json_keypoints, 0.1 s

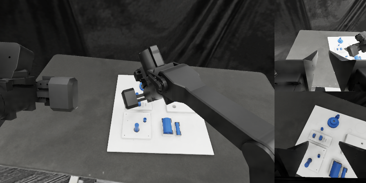R 472 19 109, 45 22 -86, 42 -91 -1, 86. L 351 249 283, 77 0 -63, 1 -100 1, 30. Camera 143 35 547, 62 3 -78, 8 -100 2
{"right": {"points": [417.5, -6.7, 212.9, 449.8, 67.5, 109.7, 493.8, -28.8, 108.6]}, "left": {"points": [257.8, 249.4, 359.5, 350.8, 224.2, 283.7, 350.4, 274.3, 283.1]}}

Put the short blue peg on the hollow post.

{"right": {"points": [366.0, -32.6, 234.9, 397.8, 36.9, 128.3, 434.8, -62.5, 127.3]}, "left": {"points": [258.0, 249.5, 359.4, 351.0, 224.6, 283.6, 350.5, 274.3, 283.0]}}
